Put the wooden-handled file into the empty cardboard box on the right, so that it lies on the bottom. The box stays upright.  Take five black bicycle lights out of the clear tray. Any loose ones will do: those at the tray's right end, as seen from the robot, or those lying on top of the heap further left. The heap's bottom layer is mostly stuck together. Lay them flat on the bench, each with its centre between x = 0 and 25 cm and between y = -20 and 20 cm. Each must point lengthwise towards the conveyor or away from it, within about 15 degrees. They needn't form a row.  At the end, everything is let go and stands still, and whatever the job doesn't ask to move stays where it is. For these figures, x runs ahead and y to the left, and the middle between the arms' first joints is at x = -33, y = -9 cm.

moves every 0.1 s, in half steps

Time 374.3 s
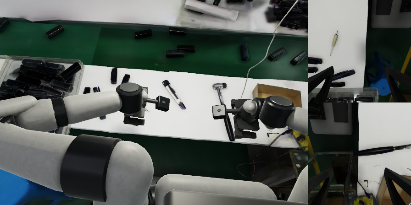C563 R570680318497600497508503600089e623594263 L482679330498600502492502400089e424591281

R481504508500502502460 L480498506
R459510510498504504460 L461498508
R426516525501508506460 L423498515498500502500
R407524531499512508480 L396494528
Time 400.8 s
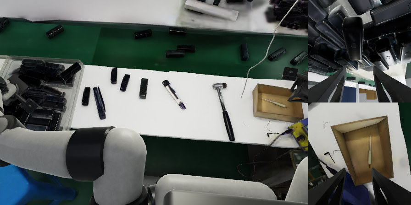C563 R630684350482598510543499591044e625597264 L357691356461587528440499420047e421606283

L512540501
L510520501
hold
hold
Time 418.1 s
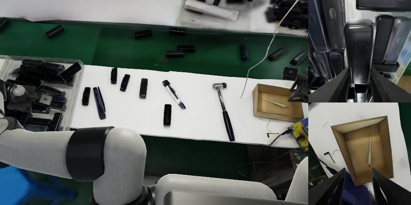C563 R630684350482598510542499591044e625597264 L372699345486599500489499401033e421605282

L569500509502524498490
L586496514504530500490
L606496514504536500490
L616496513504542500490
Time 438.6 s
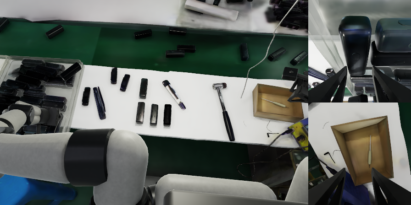C563 R630684350482598510542499591044e625597264 L394709340504593536401500510043e421600277

L506524499
L504518498
L506514495
L505512493
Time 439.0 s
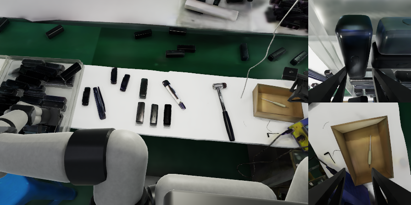C563 R630684350482598510542499591044e625597264 L394710340504593536401500510043e421601278

L505512493
L505512493
L506510495
L504506498
hold
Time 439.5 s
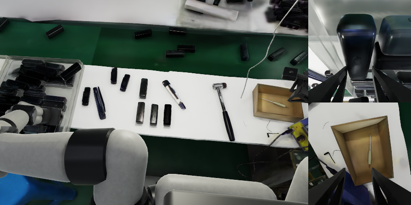C563 R630684350482598510542499591044e625597264 L394711341504593537401500511043e421601278

hold
hold
L500502498500500500475
L500500498500500500475
L500500500500500500487
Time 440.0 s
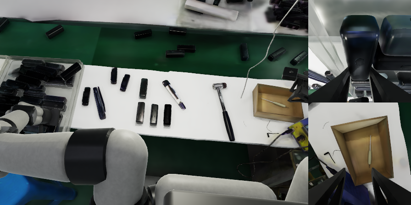C563 R630684350482598510542499591044e625597264 L394711340504593536401500511031e421601278

L500500500500500500487
L500500500500500500487
L498486502
L496474504
L496452502
L492430505
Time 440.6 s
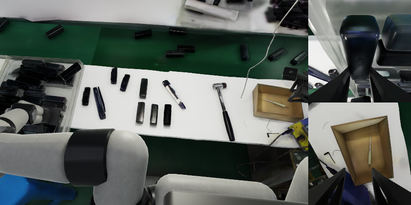C563 R630684350482598510542499591044e625597264 L396709340505594535401501511031e421600277

L485430508
L484444506
L494470503
L498484502
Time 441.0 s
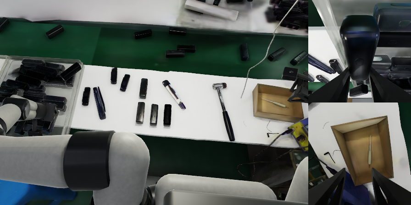C563 R630684350482598510542499591044e625597264 L394700340504593535401500511031e420593274

L498488502
L498490502
L498490502
L496490502
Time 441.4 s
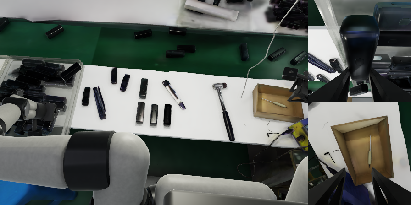C563 R630684350482598510542499591044e625597264 L394699341504593536401500511031e420593274

L498494500
hold
hold
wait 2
L521500506
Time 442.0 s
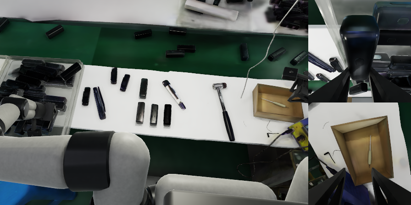C563 R630684350482598510542499591044e625597264 L395699340504593536401500511031e420592274

L541502510
L572504521
L593504525
L611504530500498500490
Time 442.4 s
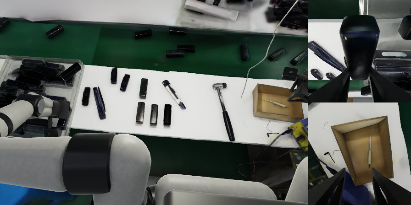C563 R630684350482598510542499591044e625597264 L410699343504593536400501510031e421590273

L618504533
L624508534
L630510534
L628510532500500502490
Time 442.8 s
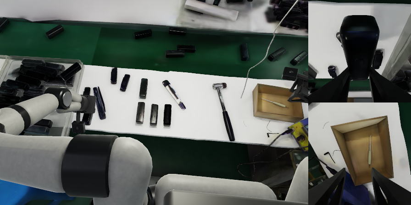C563 R630684350482598510542499591044e625597264 L434701349503593536400500508031e422591276

L628508532
L630508532
L629508530502500500490
L613530527
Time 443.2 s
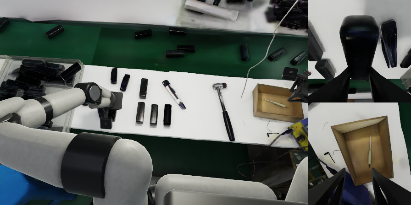C563 R630684350482598510542499591044e625597264 L458703354502594535400500508031e425596283

L599548527
L557560513
L523556510
L501540512
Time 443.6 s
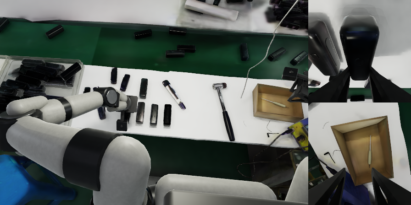C563 R630684350482598510542499591044e625597264 L469713354504594534400501509031e428604289

L499528512
L507512511
L507504509
L504504504
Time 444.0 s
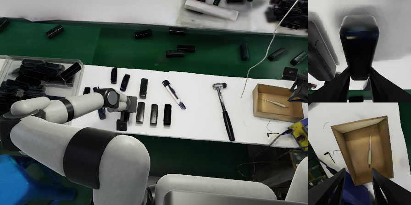C563 R630684350482598510542499591044e625597264 L468716356502594535400500508031e429607290

L504504504
L504504504
L502504504
L502504504
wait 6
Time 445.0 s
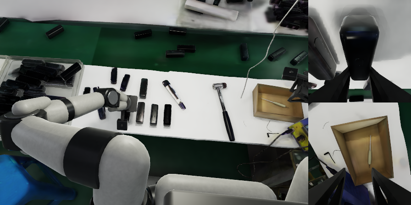C563 R630684350482598510542499591044e625597264 L468716357503593536400500508031e429607290

hold
hold
L500502498498500500518
L500500498498500500518
L500500498500500500514
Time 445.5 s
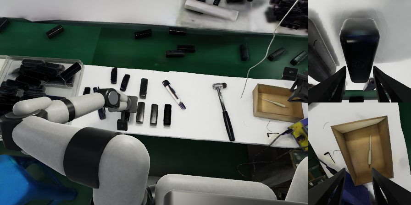C563 R630684350482598510542499591044e625597264 L468717356503593536400500508047e430607290

L500496502
L500494502
L498496502
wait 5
L498482500
L494464501
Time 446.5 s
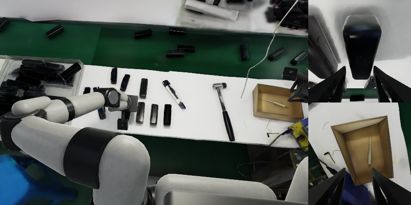C563 R630684350482598510542499591044e625597264 L469715357503593536400500508047e429607290

L486432503
L480414500
L465400495
L449394491
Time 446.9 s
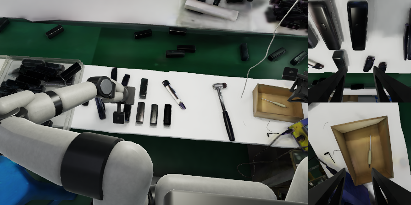C563 R630684350482598510542499591044e625597264 L466696357504593536400501509047e426595285

L447422489
L457448492
L479482488
L495496490
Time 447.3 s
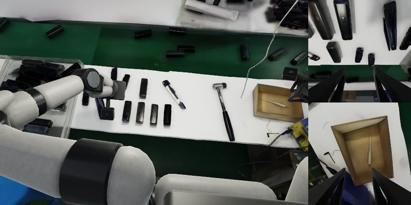C563 R630684350482598510542499591044e625597264 L459687356502593537400499508047e424587279

L499502494
L501504494
L499504494
L500502496
hold
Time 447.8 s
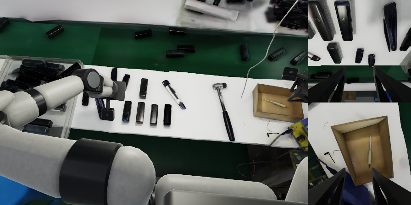C563 R630684350482598510542499591044e625597264 L459687356503593536400500508047e424587279

hold
hold
hold
hold
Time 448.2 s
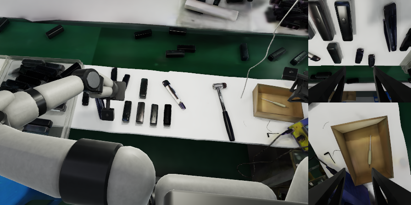C563 R630684350482598510542499591044e625597264 L459687356503593536400500508047e424587279

hold
hold
hold
hold
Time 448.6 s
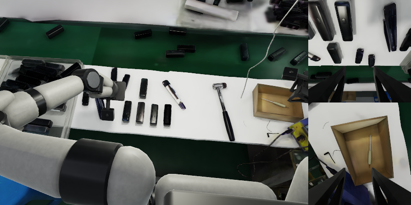C563 R630684350482598510542499591044e625597264 L459687356503593536400500508047e424587279

hold
hold
hold
hold
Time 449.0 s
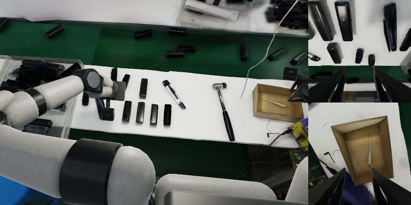C563 R630684350482598510542499591044e625597264 L459687356503593536400500508047e424587279

done
